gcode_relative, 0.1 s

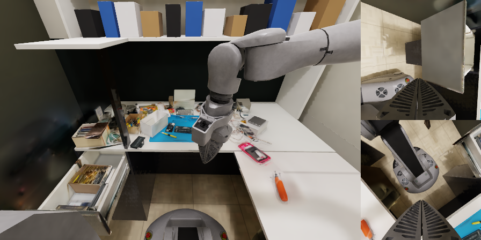R 125 -58 435, 5 5 -100, 59 80 7, 0. L -112 441 145, 71 -3 -71, 71 -2 71, 0. Base. Camera -231 26 831, 84 1 -54, 1 -100 -1

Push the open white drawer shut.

M100 (base) 1.1 0.0 0.0
